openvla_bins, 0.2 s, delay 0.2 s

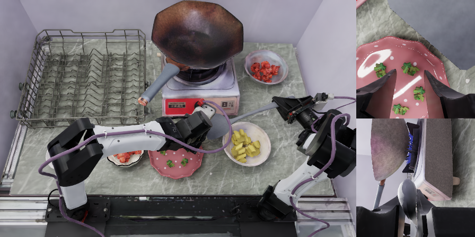R 347 -65 981, -49 -76 43, 12 43 89, 13. L 45 75 967, 31 -5 95, 83 50 -25, 40. Camera 956, 4 -48 -87

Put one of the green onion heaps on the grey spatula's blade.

128 130 129 128 128 128 0 127 130 132 128 127 128 115
